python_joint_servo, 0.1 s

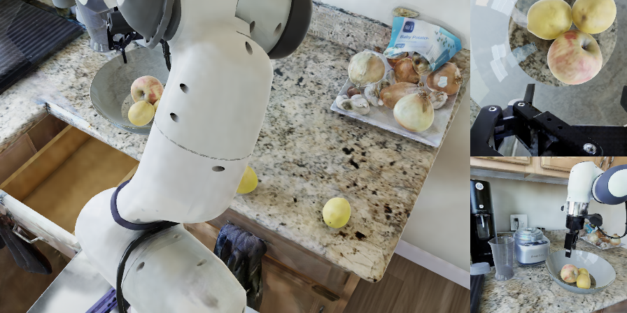R joints -13 30 59 -110 -30 123 17, 468 397 146, -1 1 -100, -67 74 1, 88. Camera -168 -206 846, 54 31 -78, 49 -87 0
arm.servo_j([-0.232, 0.517, 1.037, -1.913, -0.528, 2.155, 0.296])
arm.gripper.move(0.088)

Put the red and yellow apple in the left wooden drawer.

arm.servo_j([-0.226, 0.520, 1.028, -1.934, -0.547, 2.181, 0.291])
